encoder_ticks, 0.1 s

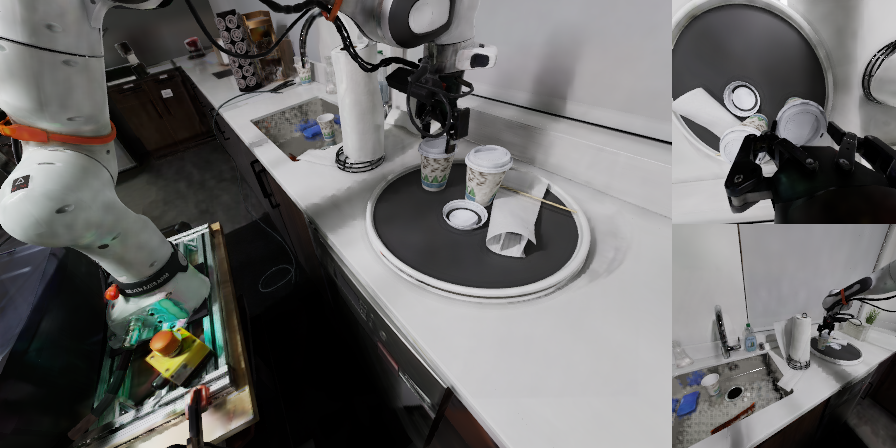R joints 4 29 -9 -92 5 121 -4, 685 -42 136, 0 0 -100, 4 100 0, 88. Camera 266 -511 477, 20 71 -68, 90 -41 -15
2091,2374,1950,1005,2101,3426,2000,88

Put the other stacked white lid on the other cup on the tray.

2089,2379,1950,1017,2102,3422,2000,88
